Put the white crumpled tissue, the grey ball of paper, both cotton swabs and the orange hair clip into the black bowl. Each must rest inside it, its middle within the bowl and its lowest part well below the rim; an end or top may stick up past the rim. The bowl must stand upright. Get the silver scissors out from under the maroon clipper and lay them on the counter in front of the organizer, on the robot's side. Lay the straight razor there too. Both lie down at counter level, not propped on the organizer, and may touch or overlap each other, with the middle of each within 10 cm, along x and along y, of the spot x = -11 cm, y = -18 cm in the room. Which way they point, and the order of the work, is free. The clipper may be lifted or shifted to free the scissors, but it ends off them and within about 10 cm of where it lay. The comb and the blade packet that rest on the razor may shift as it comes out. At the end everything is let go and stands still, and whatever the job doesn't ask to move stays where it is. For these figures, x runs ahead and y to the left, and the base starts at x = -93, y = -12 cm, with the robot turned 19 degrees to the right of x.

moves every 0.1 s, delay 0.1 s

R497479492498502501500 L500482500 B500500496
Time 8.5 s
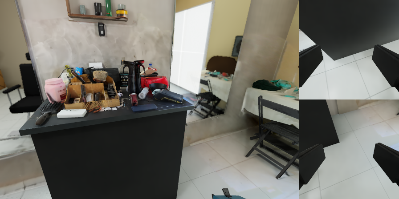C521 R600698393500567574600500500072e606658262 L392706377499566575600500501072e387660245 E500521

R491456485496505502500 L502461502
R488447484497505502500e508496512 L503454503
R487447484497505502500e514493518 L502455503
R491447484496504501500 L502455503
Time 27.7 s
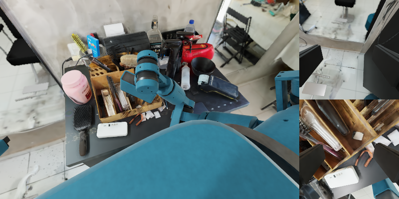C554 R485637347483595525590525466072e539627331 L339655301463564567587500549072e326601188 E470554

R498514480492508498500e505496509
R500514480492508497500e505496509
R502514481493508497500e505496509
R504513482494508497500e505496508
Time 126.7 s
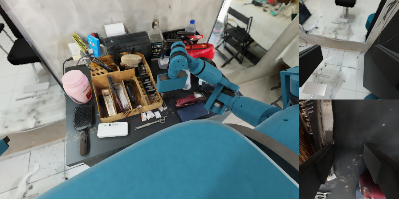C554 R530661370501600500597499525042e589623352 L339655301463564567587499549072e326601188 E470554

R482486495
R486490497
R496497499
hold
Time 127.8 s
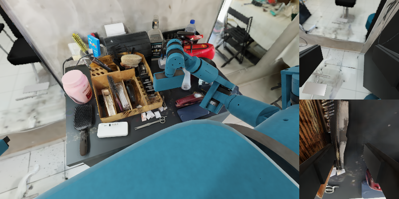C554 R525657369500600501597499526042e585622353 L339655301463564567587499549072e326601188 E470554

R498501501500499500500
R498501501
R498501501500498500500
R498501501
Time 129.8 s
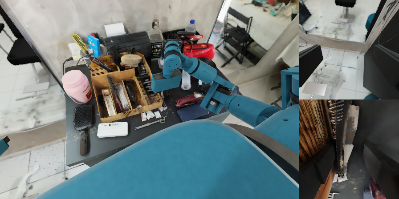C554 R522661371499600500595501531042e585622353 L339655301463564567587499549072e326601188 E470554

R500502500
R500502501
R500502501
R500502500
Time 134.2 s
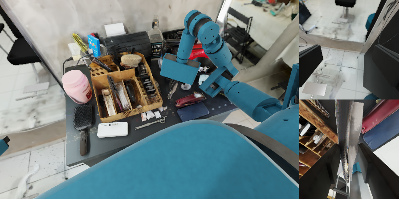C554 R530630356494600492592503460025e585608364 L339655301463564567587499549072e326601188 E470554

R500499500
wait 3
R499501499e499500500
R496505496500503499500e496503498
R493510492500507497500e491506496
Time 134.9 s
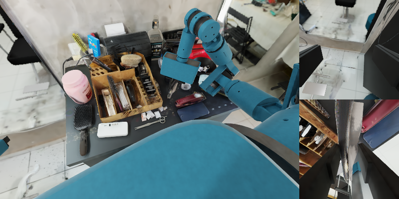C554 R529629356494600492591502458025e584608364 L339655301463564567587499549072e326601188 E470554

R489514489500509497500e487508494
R485519485501511497500e484512491
R483522481501514496500e481514489
R481523477501515496500e478515487
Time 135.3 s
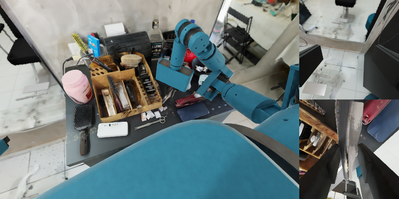C554 R524636352498600494582498443025e579611361 L339655301463564567587499549072e326601188 E470554

R480524474502516496500e477516485
R479524470502516497500e477516483
R479523468502516498500e477517481
R479522468502516499500e477516480
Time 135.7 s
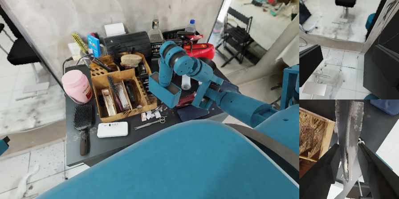C554 R516645342501600497567497426025e571617356 L339655301463564567587499549072e326601188 E470554

R480519467502515500500e479515480
R482516467502514500500e480514480
R483514469502512501500e481512481
R485512473501510501500e485510483
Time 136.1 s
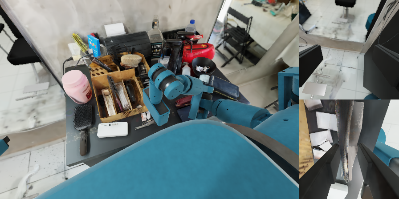C554 R507654328502600501545500411025e561624347 L339655301463564567587499549072e326601188 E470554

R488509477501508501500e488508485
R492505482501506501500e491506489
R495502489500504501500e495503493
R498501496e499501497
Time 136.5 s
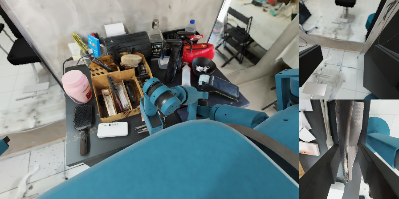C554 R503657319500600502534502406025e556627342 L339655301463564567587499549072e326601188 E470554

hold
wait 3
R500506500
R500512500
R501514500
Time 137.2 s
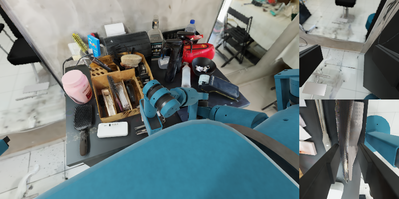C554 R502659318499600502533502406025e557628341 L339655301463564567587499549072e326601188 E470554

R501512500
R501506500500500500514e502506493
R501501500500500500509e500505493
hold
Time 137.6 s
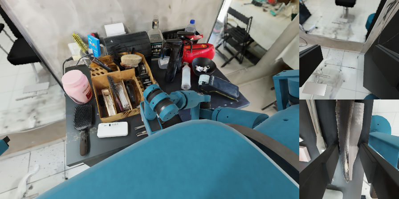C554 R502663318499600502533502406033e559630339 L339655301463564567587499549072e326601188 E470554

hold
hold
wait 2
R500489500
R500478500
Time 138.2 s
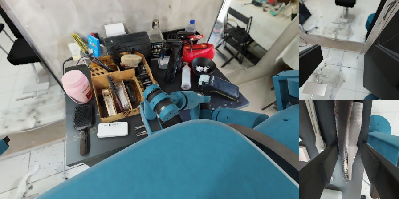C554 R503662318500600502533502406034e558630339 L339655301463564567587499549072e326601188 E470554

R497462504500500500516
R495450508500499500516
R497447513500499501529
R502449517500500501522
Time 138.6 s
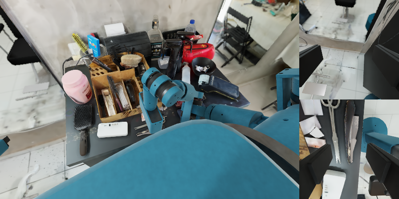C554 R502646320501600501534501406056e549624342 L339655301463564567587499549072e326601188 E470554

R501471511500500501511e493474521
R498492503e503485515
R501499503
hold
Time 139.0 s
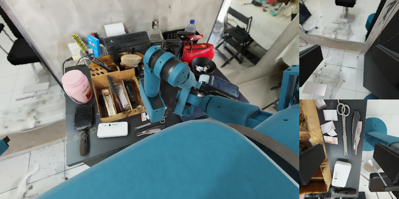C554 R502635324499600502534502406072e545616348 L339655301463564567587499549072e326601188 E470554

hold
hold
hold
hold
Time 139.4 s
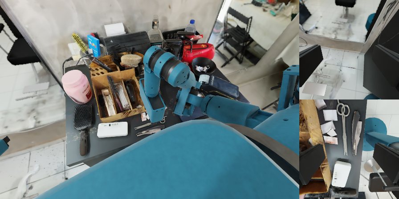C554 R502635324500600502534502406072e545615348 L339655301463564567587499549072e326601188 E470554

hold
hold
hold
hold
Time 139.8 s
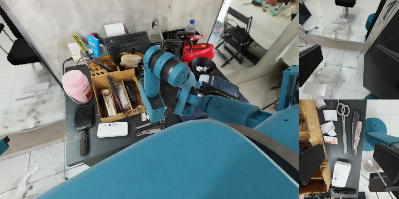C554 R502635324500600502533502406072e545615348 L339655301463564567587499549072e326601188 E470554

hold
hold
hold
hold
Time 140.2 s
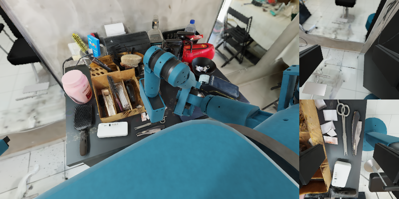C554 R502635324500600502533502406072e545615348 L339655301463564567587499549072e326601188 E470554

done
